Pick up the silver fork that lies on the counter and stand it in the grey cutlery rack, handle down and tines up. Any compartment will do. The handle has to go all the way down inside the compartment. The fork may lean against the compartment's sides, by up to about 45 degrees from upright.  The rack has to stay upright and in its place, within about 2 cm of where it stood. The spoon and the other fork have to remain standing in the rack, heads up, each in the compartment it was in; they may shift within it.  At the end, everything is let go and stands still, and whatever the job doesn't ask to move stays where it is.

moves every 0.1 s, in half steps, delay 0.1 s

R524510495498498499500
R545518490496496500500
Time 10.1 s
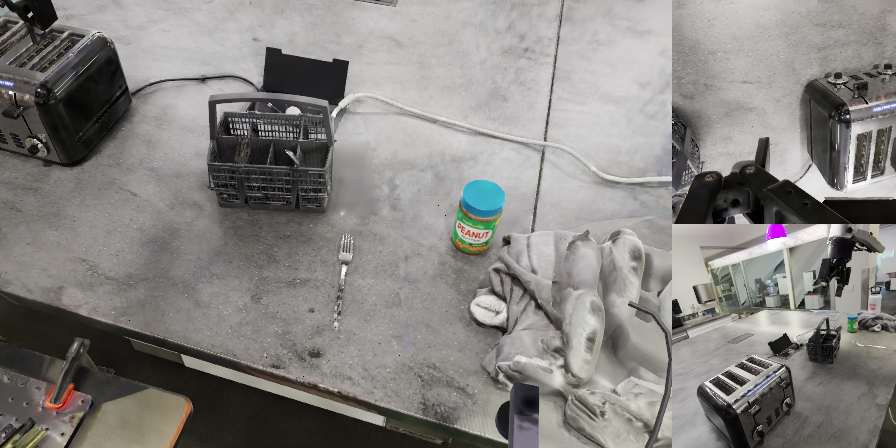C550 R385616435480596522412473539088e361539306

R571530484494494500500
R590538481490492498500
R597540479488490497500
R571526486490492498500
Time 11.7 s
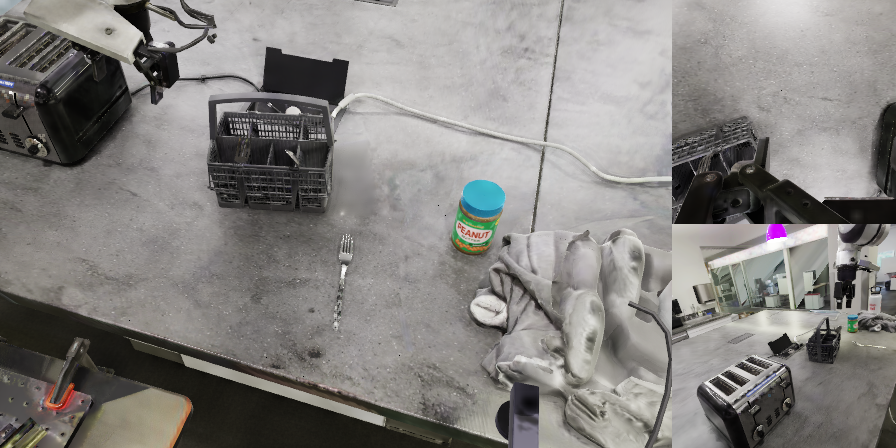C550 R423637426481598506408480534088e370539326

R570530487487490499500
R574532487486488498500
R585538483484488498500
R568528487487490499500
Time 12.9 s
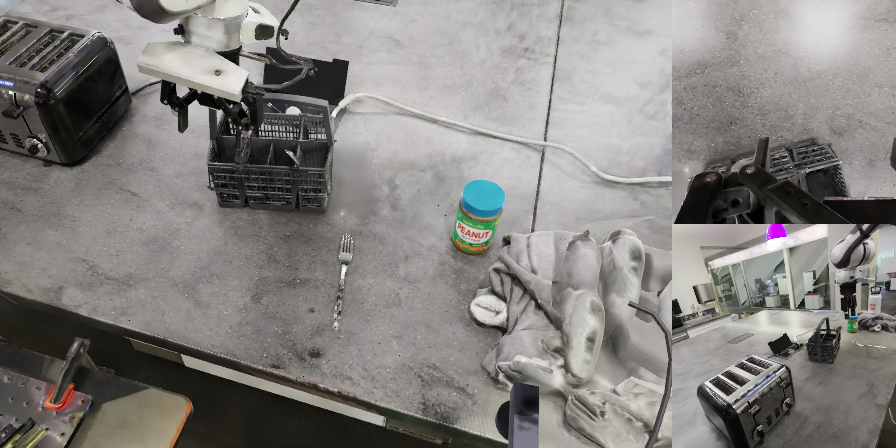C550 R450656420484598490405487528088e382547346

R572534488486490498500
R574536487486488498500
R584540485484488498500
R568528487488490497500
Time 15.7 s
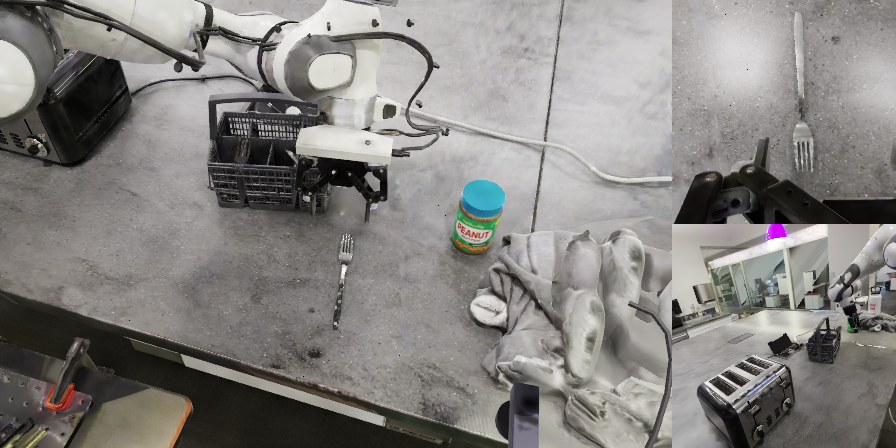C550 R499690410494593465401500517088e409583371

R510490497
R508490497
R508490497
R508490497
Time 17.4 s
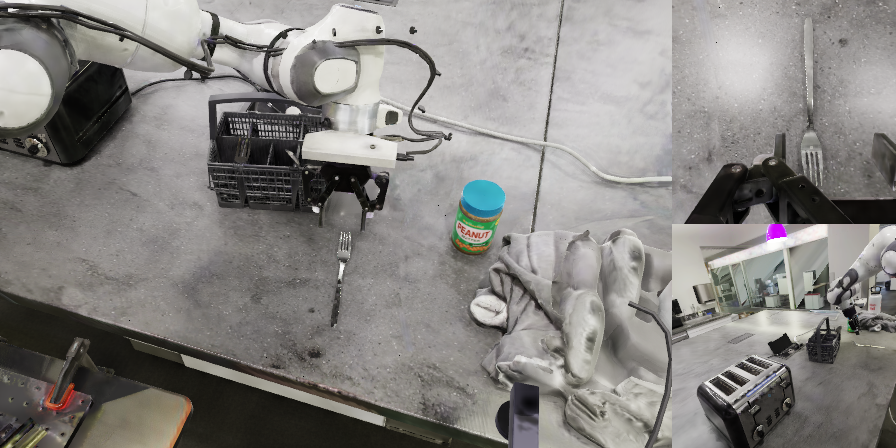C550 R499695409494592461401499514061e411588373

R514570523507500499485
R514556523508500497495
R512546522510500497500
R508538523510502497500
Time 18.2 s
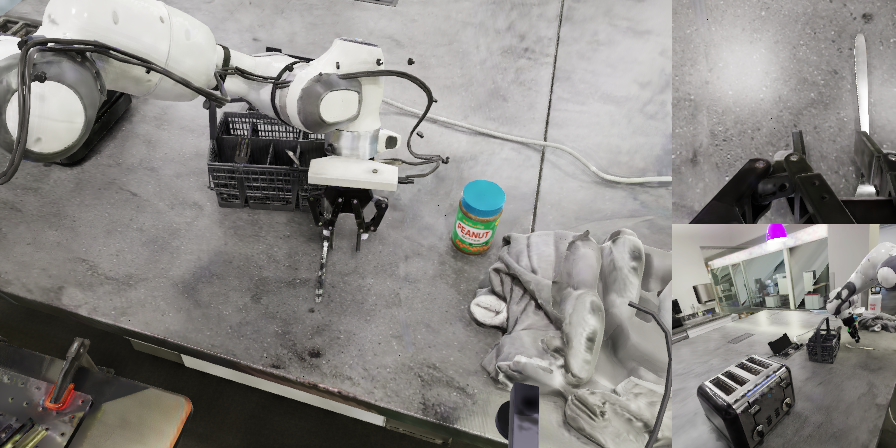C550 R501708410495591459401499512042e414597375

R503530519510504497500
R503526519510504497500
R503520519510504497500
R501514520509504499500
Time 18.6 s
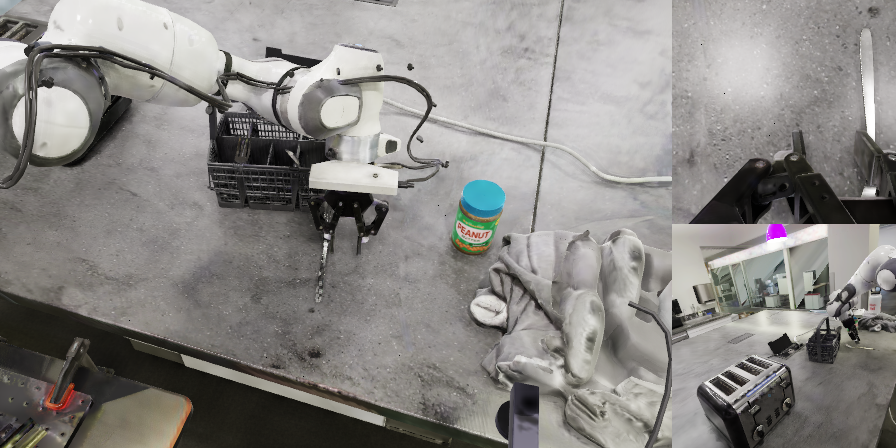C550 R501710410495591459401500512042e414599375

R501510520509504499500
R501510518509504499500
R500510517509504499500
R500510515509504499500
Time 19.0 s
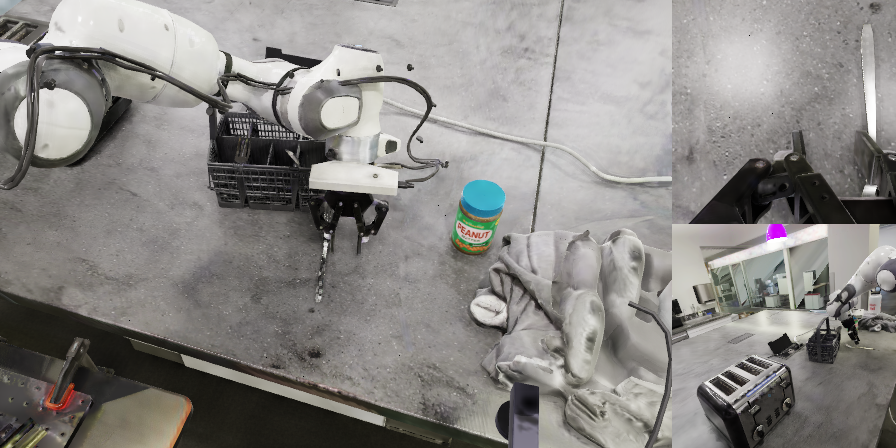C550 R501711411495592461401499512042e415599375

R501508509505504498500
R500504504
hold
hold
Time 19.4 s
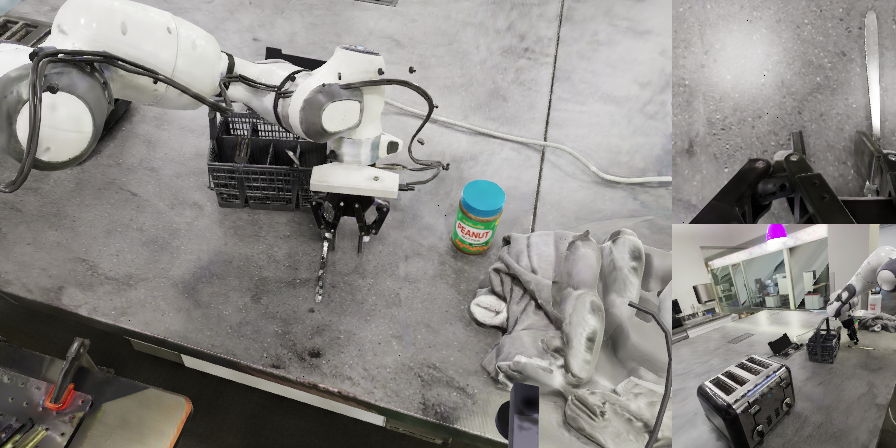C550 R502712412495593463401500513042e415600375

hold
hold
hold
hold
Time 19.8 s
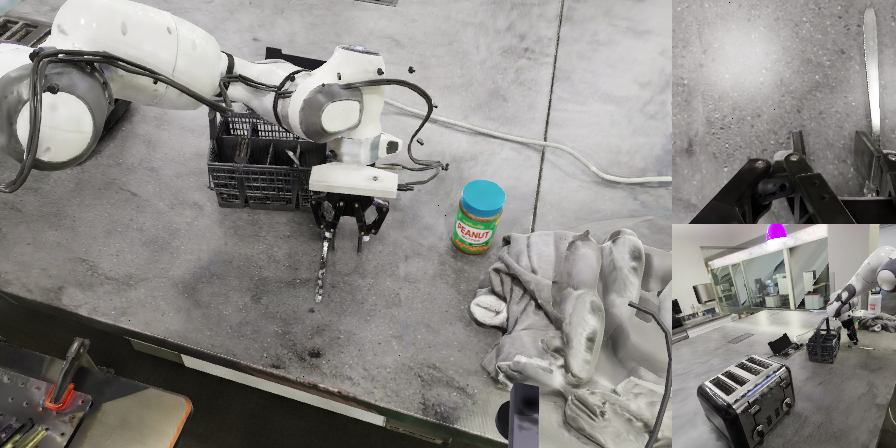C550 R502712413495593463401500514042e415599374

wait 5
R493464497511498500500
R488430497520498498500
R474414494533496498500
R457410489540494501500
R440432482544492503500
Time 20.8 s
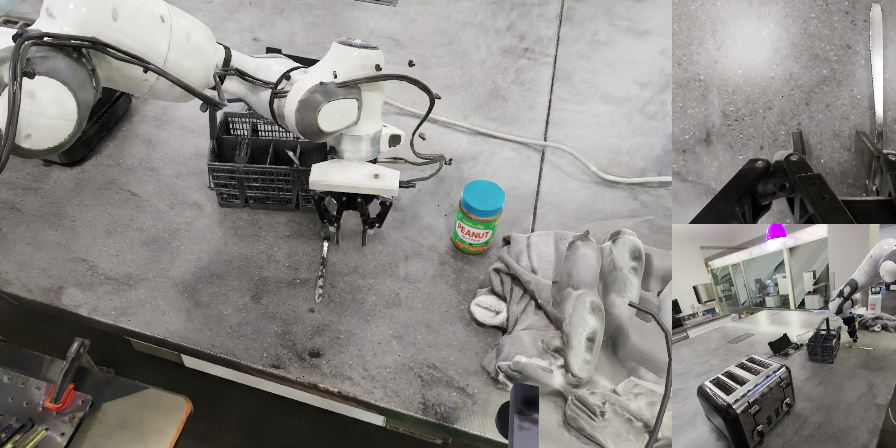C550 R504705414499597475401503514042e413589371

R429458478546492504500
R430498476538492502500
R439522475527492502500
R447532481519492501500
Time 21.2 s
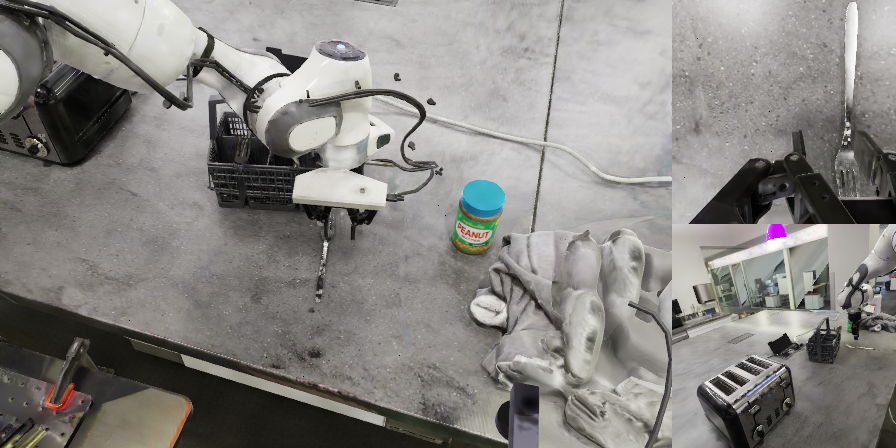C550 R497703412500600494401501514042e410576365

R460530488514492502500
R474524494512492503500
R484514496507492503500
R492508499506492502500
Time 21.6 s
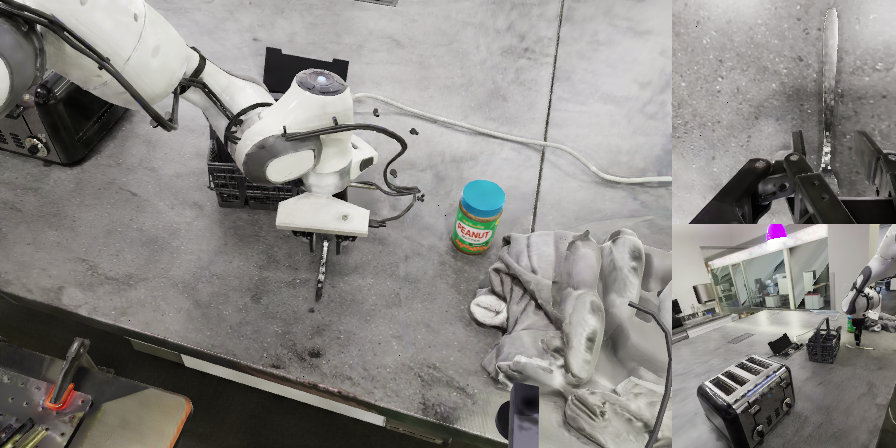C550 R492709410500600498401500513042e410574363

R497508501506494502500
R499510502506494502500
R501508503504494502500
R504510502504492500500
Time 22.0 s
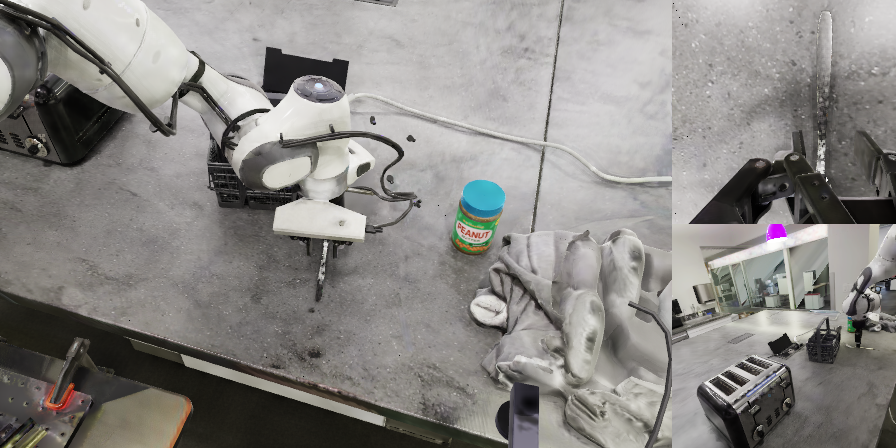C550 R491711410499600498401500513042e410574363

R506514502504492500500
R505512504504494502500
R506510502504494502500
R507506505504494502500
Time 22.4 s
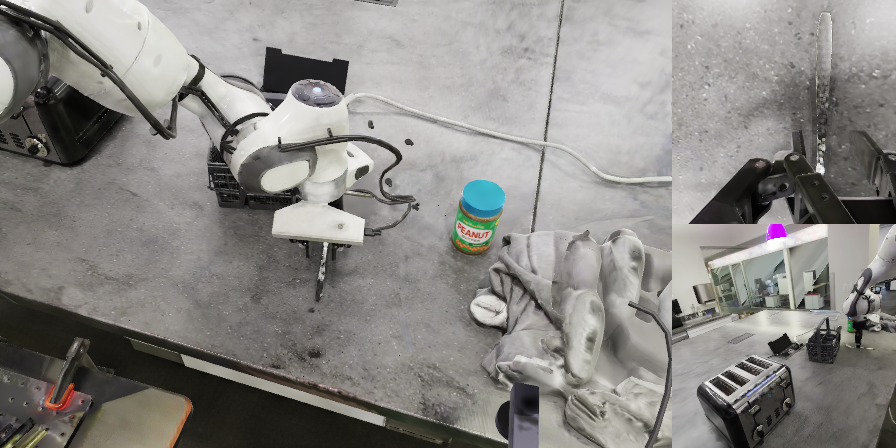C550 R491712410500600499401500513042e410574363

R507502505504494502500
R507502505504494502500
R507502505504494502500
R507500503504494502500
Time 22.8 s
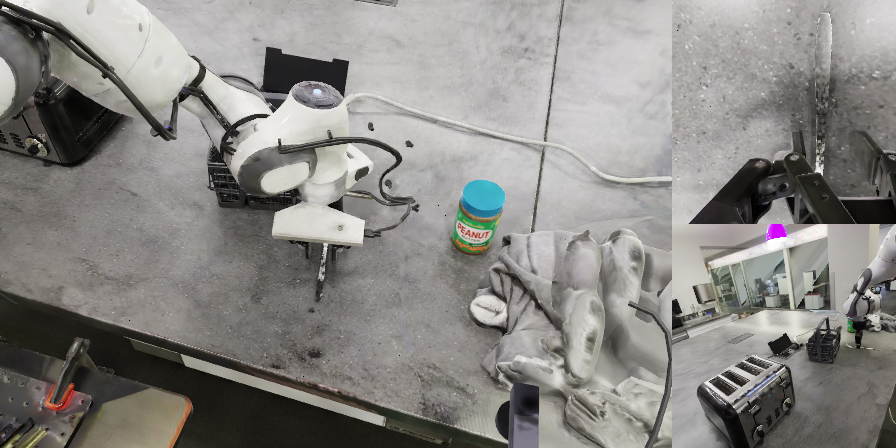C550 R491712410499600499401499512042e411575363

R507500503
R507500505
R505500504
R502502505
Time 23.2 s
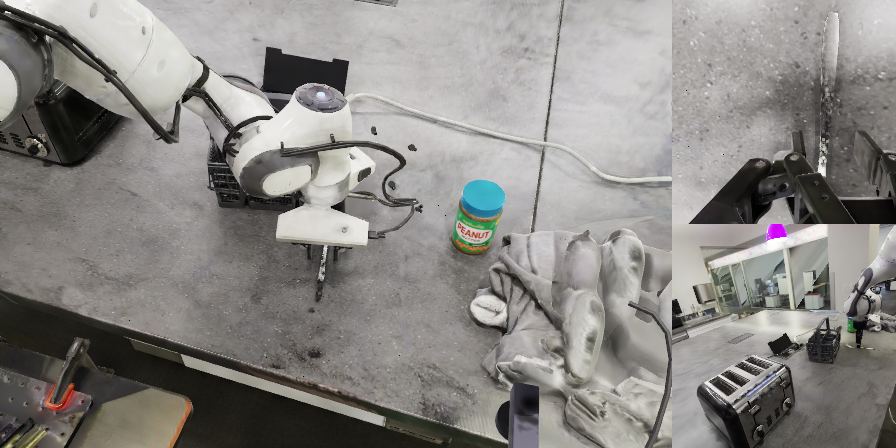C550 R491712410499600501401499510042e411575363

hold
hold
hold
hold
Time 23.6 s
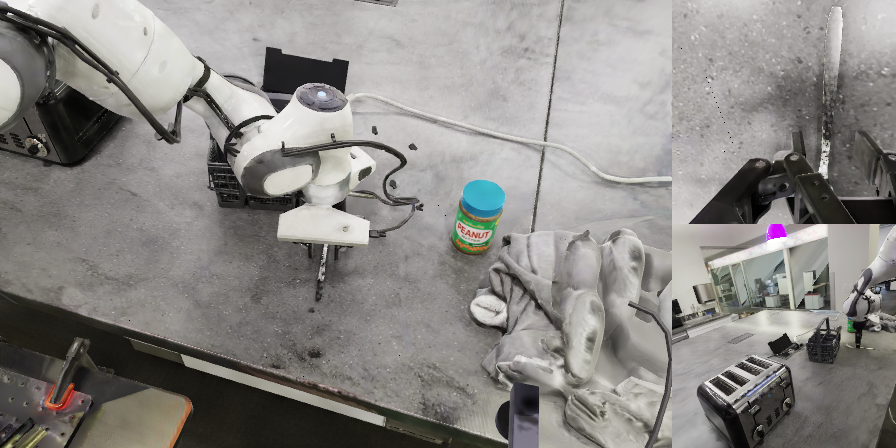C550 R492713410499600501401499510042e412575363

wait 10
R499500497
R499504497
R499506497
R501508498
R501510498
R501512498
R500512500
R502512501
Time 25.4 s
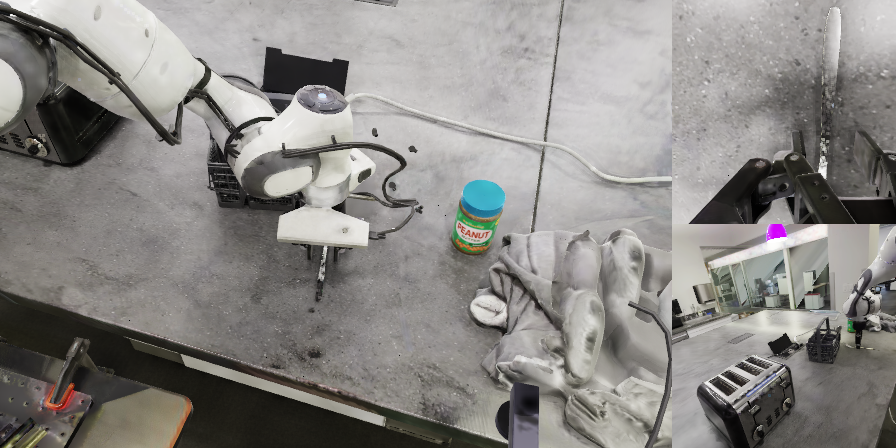C550 R491713410498600500401498510042e412576363

R504510502
R504510502
R506510502
R506512502
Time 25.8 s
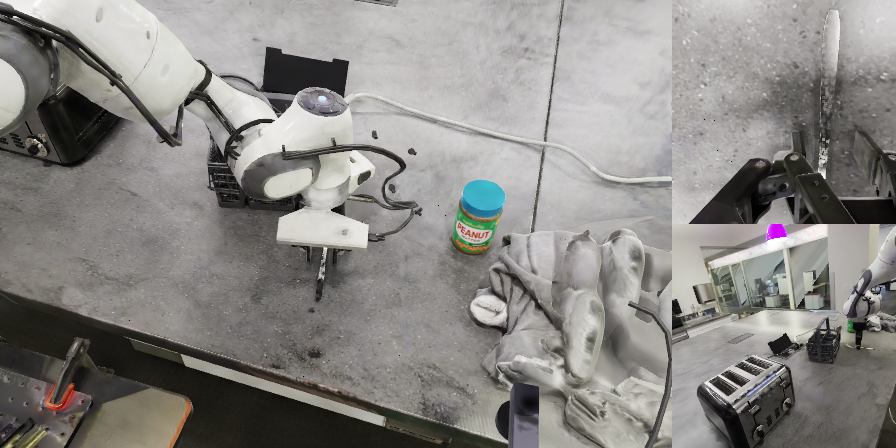C550 R491714410498600500401498510042e412576363

R506506502
R505502504
R507500505
R505500504
R506502502501500498460
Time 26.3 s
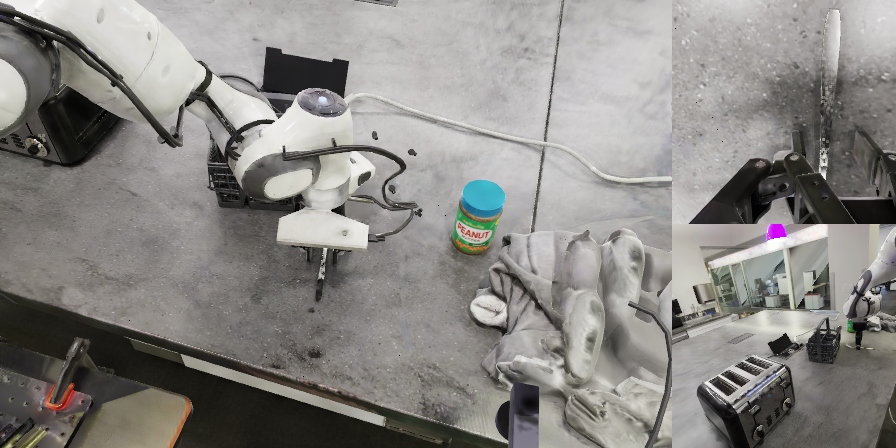C550 R491715410498600500401498510042e412576363

R504502502501500498460
R504502502501500498462
R504502502501500498471
R504504502501500498480
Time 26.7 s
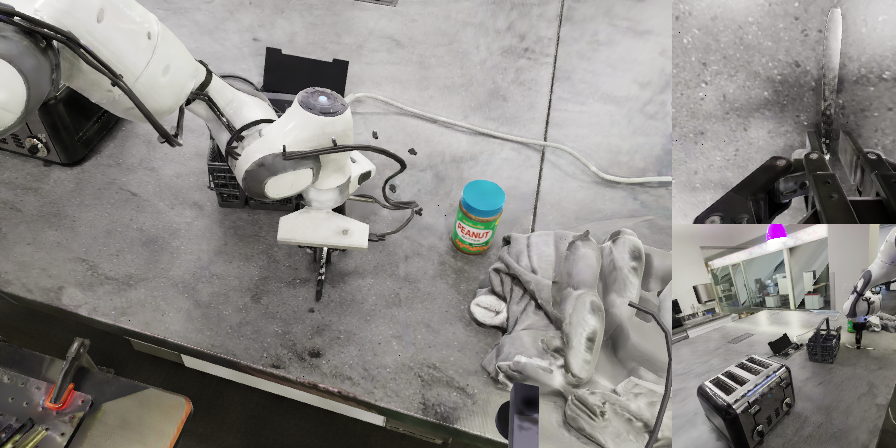C550 R491714410498600500401498510015e412576363

R502504501501500498489
R502504501501500498493
R502504501501500498493
R502504501501500498493
R502504501
hold
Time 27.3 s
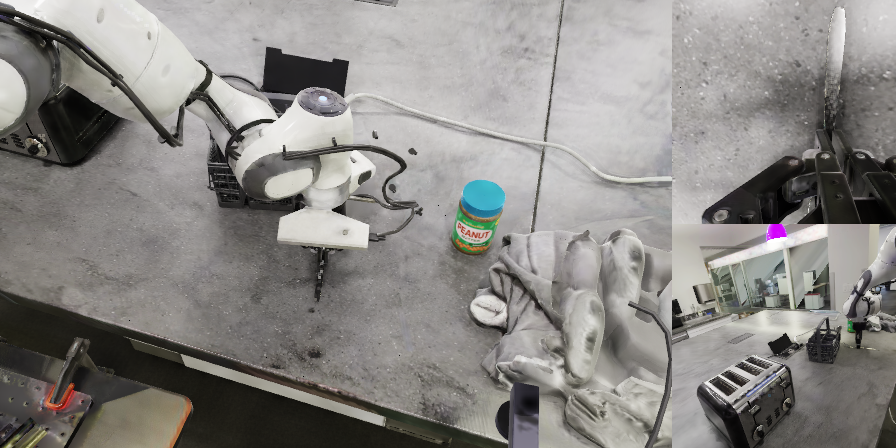C550 R491714410498600500401498510007e412576363

hold
hold
hold
hold
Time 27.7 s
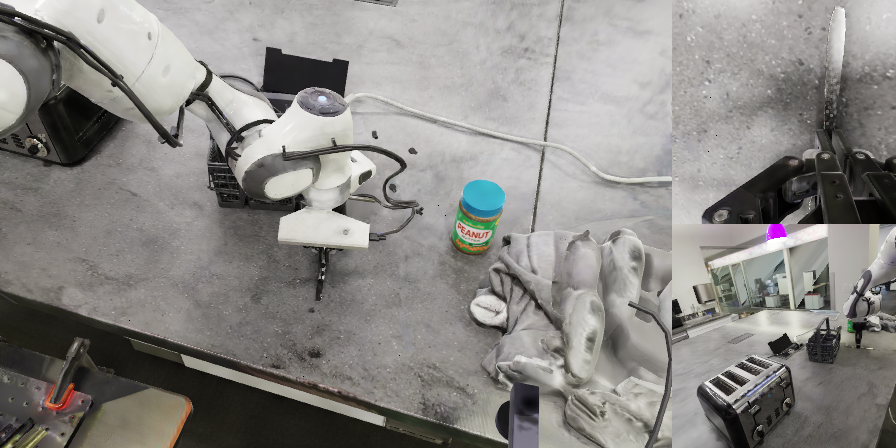C550 R492714410499600501401499510007e412576363

hold
R498504499
R498504499
R498504499
R498504499
R498502499
R496488498
R494474498
R499472476
R505470457
R510474428
R514478407
R509480409
R504488417
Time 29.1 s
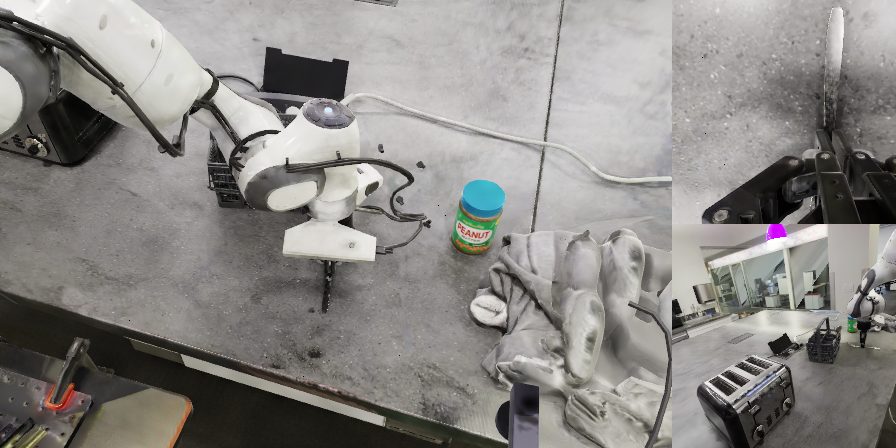C550 R495714402500600500401500511007e413575361

R498496430
R493496454
R500500500500500500493
R500500500
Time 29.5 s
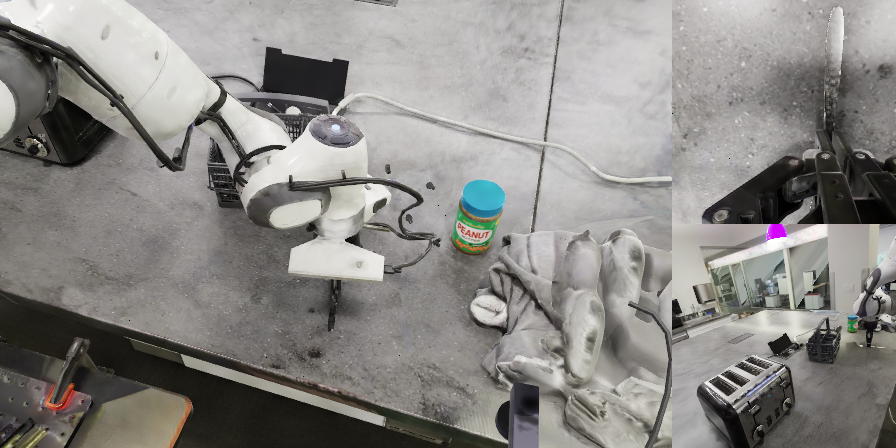C550 R497714395500600500401500512007e415574358

hold
hold
R499500502500500500540
R499500502500500500540
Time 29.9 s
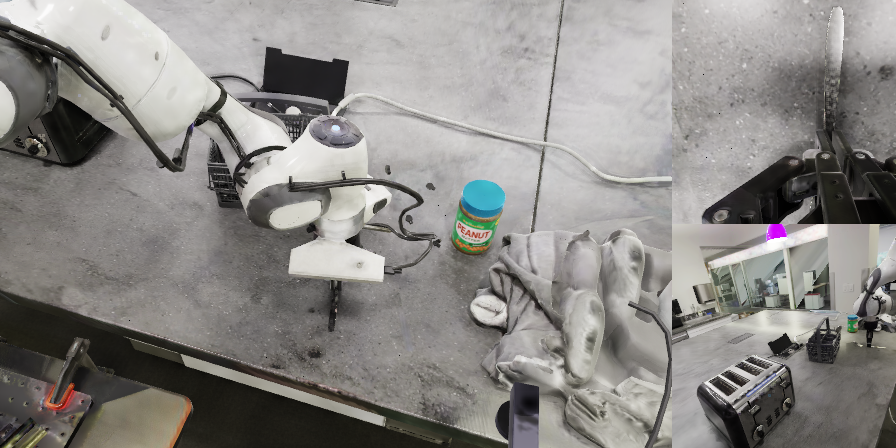C550 R497714395500600500401500512009e415574358

R497500501500500500540
R497500501499500502536
R496500500499500502528
R496498500499500502519
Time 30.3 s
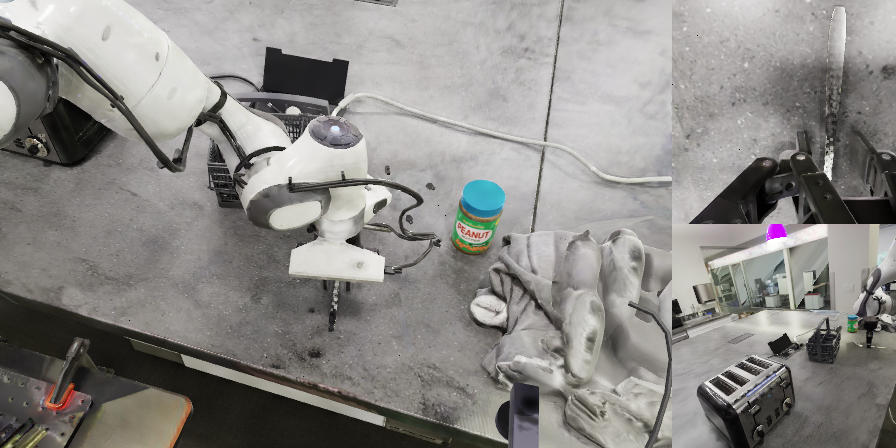C550 R498715395501600500401501512039e415574358

R497496501499500502510
R499494502
R499494502
R499494502
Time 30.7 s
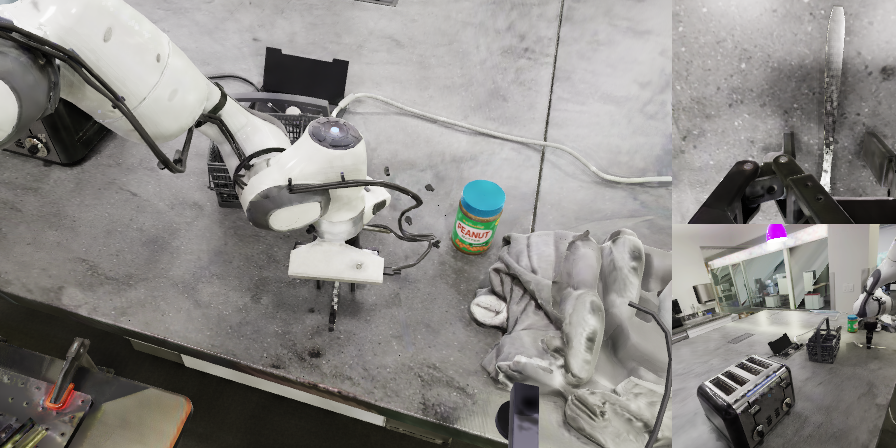C550 R497715395500600500401500512054e415575358

R499494502
R499494502
R499494502
R500494500
R502494501
R503476510493500501500
R504458521487500501500
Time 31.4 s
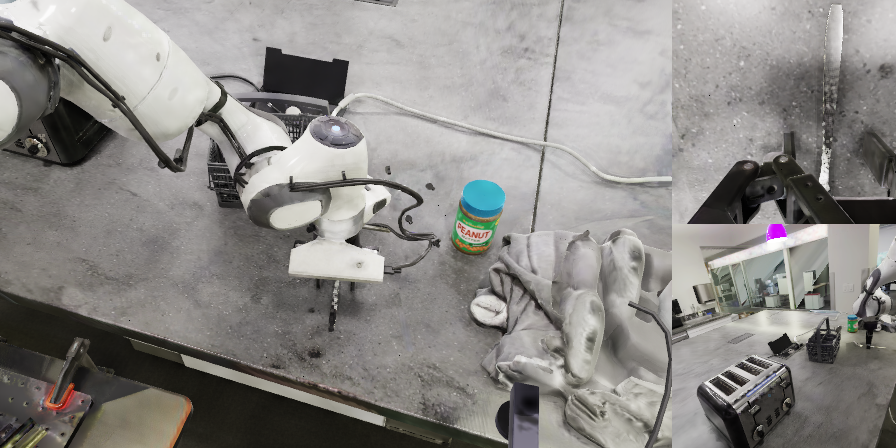C550 R497715396500600500401500512054e415575358

R507450542471500501506
R507454551462500502506
R510468543466500499500
R519494538468500498500
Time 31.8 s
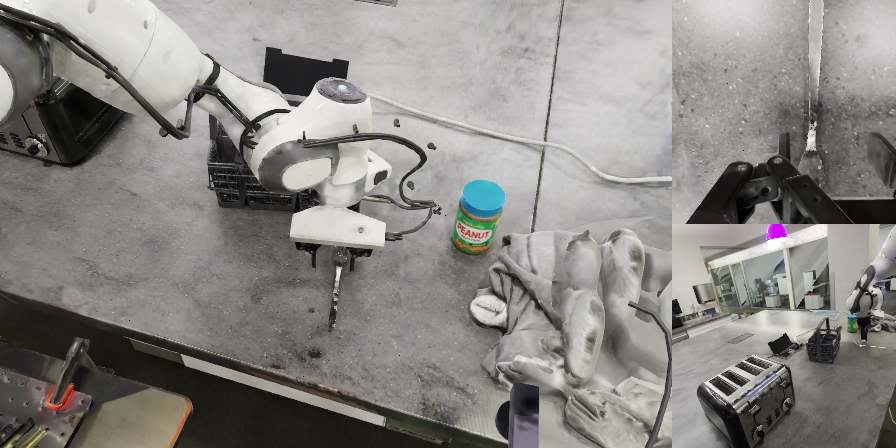C550 R495707403496599490401497511060e412575362

R524516525468500498500
R529526518470500499500
R530526517473500498500
R529522514478500495500
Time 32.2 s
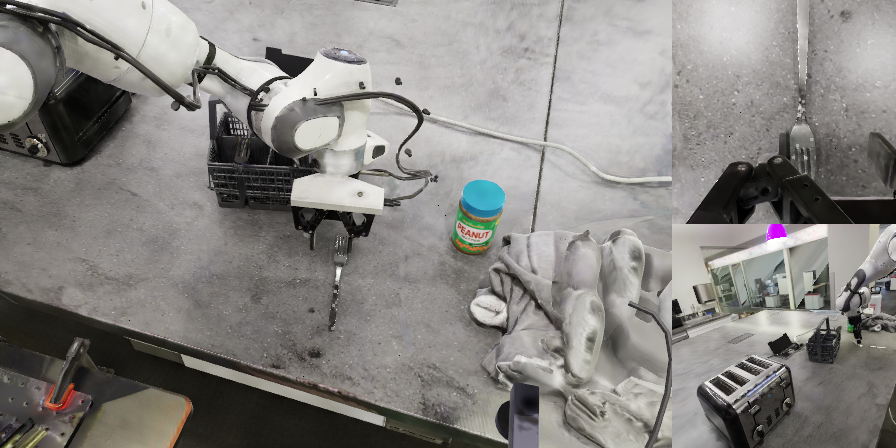C550 R495707409494597477401496511060e411581368

R529522509483500495500
R526520504485500494500
R523520501487500495500
R522522500489500495500
